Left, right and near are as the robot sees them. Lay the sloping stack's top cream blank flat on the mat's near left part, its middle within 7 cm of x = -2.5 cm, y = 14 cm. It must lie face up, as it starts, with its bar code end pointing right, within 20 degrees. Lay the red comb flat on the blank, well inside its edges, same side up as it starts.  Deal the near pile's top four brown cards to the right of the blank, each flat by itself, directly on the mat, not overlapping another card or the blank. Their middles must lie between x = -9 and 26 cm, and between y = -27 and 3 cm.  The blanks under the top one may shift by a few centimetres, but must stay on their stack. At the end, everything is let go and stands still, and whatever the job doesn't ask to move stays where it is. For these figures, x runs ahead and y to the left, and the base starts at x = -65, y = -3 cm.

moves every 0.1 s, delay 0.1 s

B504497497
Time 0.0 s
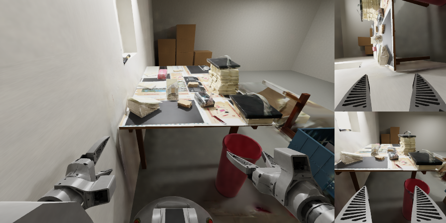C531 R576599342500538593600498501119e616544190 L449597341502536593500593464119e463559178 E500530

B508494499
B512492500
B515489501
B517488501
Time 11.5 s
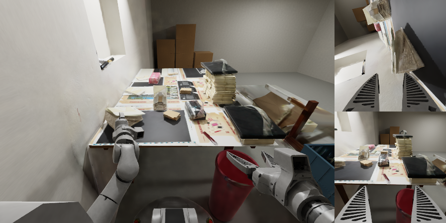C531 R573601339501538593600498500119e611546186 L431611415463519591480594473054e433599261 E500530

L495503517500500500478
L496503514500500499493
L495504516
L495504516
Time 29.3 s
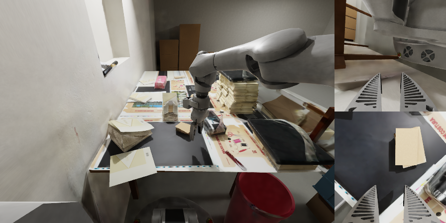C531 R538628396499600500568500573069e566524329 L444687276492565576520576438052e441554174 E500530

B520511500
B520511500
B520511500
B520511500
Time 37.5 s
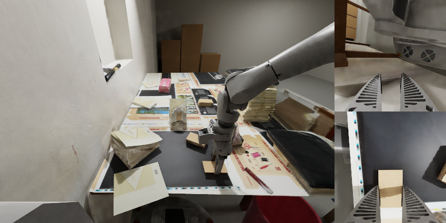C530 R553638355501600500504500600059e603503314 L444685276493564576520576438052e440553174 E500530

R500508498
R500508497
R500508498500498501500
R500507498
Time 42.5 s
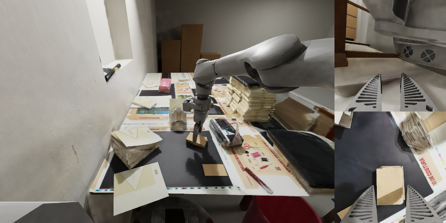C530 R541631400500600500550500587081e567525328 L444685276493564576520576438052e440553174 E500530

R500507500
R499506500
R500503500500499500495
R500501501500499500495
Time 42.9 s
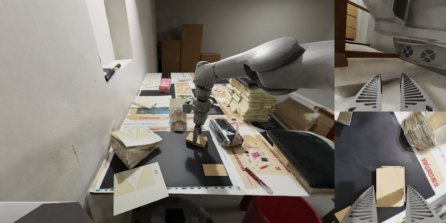C530 R541633400500600500548500588080e567526328 L444685276493564576520576438052e440553174 E500530

R500500501500499500495
R500500502500500500495
R500500501500500500495
R500501500500499500495
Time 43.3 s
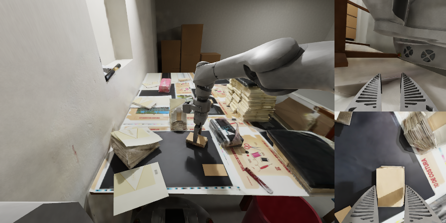C530 R541633400501600500547500588072e567526328 L444685276493564576520576438052e440553174 E500530

R499500500500499500495
R500500501501500500495
R500499502501500500495
R500499500500501501495
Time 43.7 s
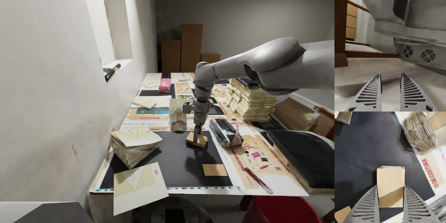C530 R541634400501600501546499589067e567526328 L444685276493564576520576438052e440553174 E500530

R499500500500501500495
R499500500500500500509
hold
hold
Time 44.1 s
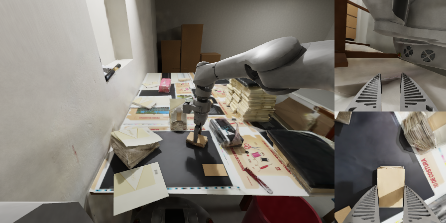C530 R541633400501600501547499588067e567525328 L444685276493564576520576438052e440553174 E500530

hold
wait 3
R496494491500499500500
R492487482500497500500
R492483475499495500500
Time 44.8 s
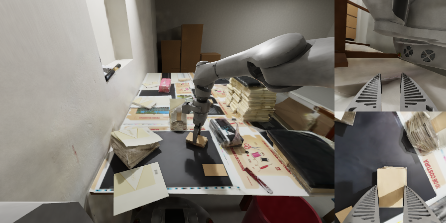C530 R539632397500600501545499589067e569523328 L444685276493564576520576438052e440553174 E500530

R491482472500494500500
R494486479500496500500
R494494478500494499500
R491500472500490499500
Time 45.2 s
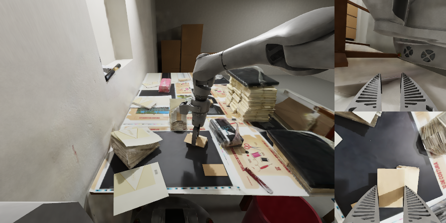C530 R535627388500600501539499592067e576514327 L444685276493564576520576438052e440553174 E500530

R489502470499490500500
R489503471500489500500
R487505469500488500500
R488505471499489500500
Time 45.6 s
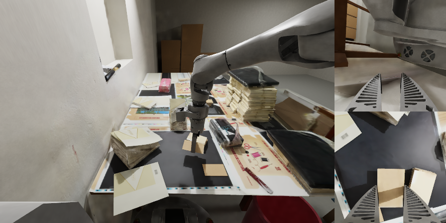C530 R531628376501600500524499597067e581510326 L444685276493564576520576438052e440553174 E500530

R487508473500489501500
R487510473500488501500
R488511473500489500500
R493507485500493500500
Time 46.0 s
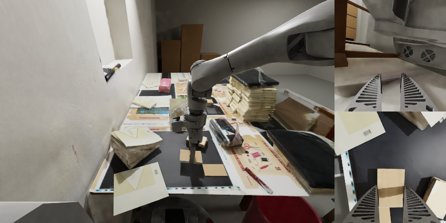C530 R526631364501600500509500600067e583509325 L444685276493564576520576438052e440553174 E500530

R496511492500497500500e502510501
R497515496500498500500
R501518494
R501515496
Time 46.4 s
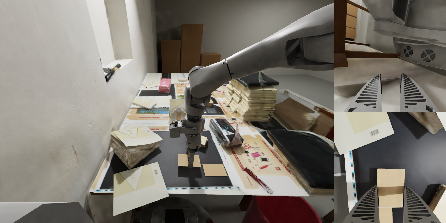C530 R524635361500600501504499600067e583512325 L444685276493564576520576438052e440553174 E500530

R501512497500499500500
R501510498
R500509498
R501509498
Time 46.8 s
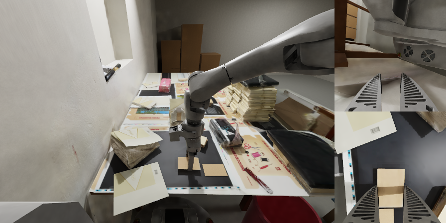C530 R524638360500600501504499600067e583514326 L444685276493564576520576438052e440553174 E500530

R501509498499499500500
R500509498
R500507498
R501505499500499500514
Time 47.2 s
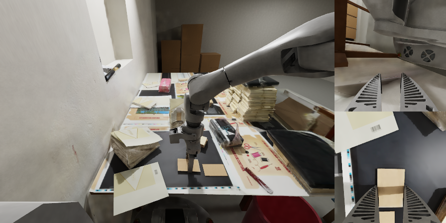C530 R524641359500600500503500600067e583516326 L444685276493564576520576438052e440553174 E500530

R501504500500499500507
R501503500
R501503500
R501503499
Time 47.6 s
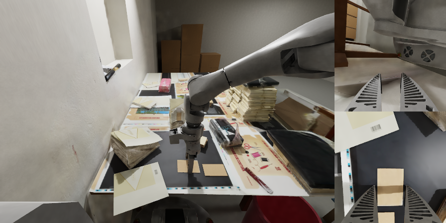C530 R524641360500600501502500600074e583516326 L444685276493564576520576438052e440553174 E500530

R501502499
hold
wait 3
R504493510500502500500
R508486520500503500500
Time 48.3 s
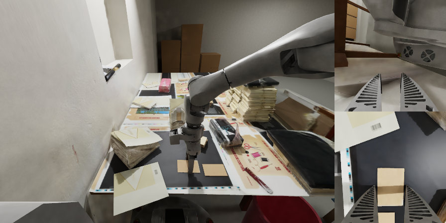C530 R524642359500600500502500600074e583516326 L444685276493564576520576438052e440553174 E500530

R512478533501505500500
R513473538501506500500
R514471540501506500500
R514472539501506500500
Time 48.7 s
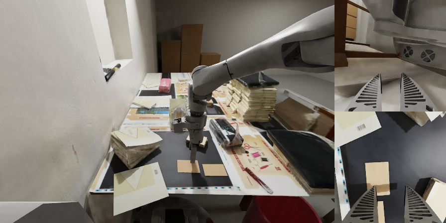C530 R529634371500600499509501600074e582512326 L444685276493564576520576438052e440553174 E500530

R514478538501509500509
R513485537501511500509
R510491529501510500506e492511504
R509496525500511500500e490516504
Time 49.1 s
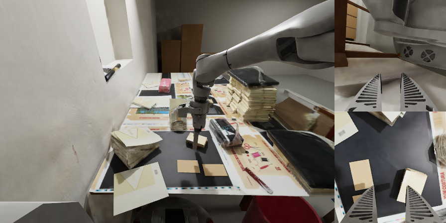C530 R535626385500600501521499598080e579511326 L444685276493564576520576438052e440553174 E500530

R510500521499513500500
R510500521500512500500
R504500513500507500500
R502502510500506500500
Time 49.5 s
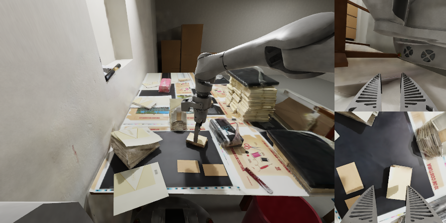C530 R539625394500600501535499594081e575517327 L444685276493564576520576438052e440553174 E500530

R503505509500506500500
R503505508500505500500
R502504506500504500500
R501503506500504500500
